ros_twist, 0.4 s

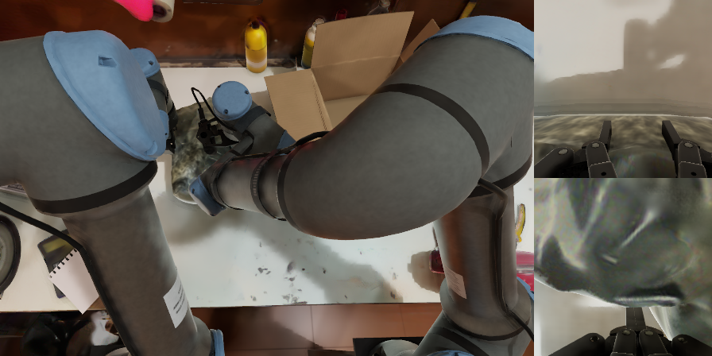R 562 43 88, 23 -4 -97, 95 23 21, 1. L 586 243 77, 0 0 -100, 100 1 0, 45. Camera 72 8 908, 44 -3 -90, -2 -100 2

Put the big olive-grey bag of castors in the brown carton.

right_twist: {linear: {x: 0.000, y: -0.015, z: -0.003}, angular: {x: 0.00, y: 0.00, z: 0.00}}
right_gripper: {position: 0.001}
left_twist: {linear: {x: -0.001, y: 0.012, z: -0.004}, angular: {x: 0.00, y: 0.00, z: 0.00}}
left_gripper: {position: 0.046}
